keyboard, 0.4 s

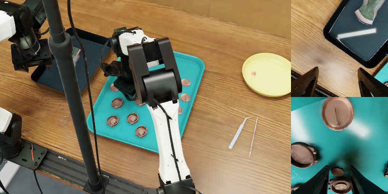R -44 982 726, 1 100 -2, 57 1 82, 27. L -319 852 733, -4 98 18, 97 0 22, 58. Camera 999, 0 81 59, 100 0 0

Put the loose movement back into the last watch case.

R> r1 x1 L> x1
